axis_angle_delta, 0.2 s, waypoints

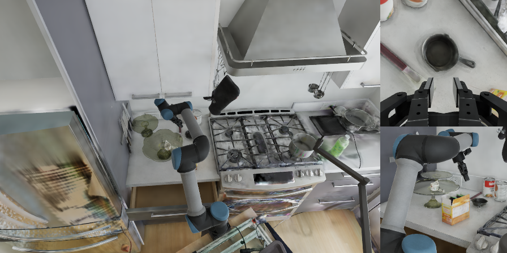R 704 -85 156, -22 -42 -88, -89 -28 36, 26. Camera -434 442 1503, 59 -32 -74, -48 -88 0

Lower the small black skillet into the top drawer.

position: 4.7 -3.7 -5.6; rotation: 0.37 0.79 0.49 6.8; gripper: 2.6
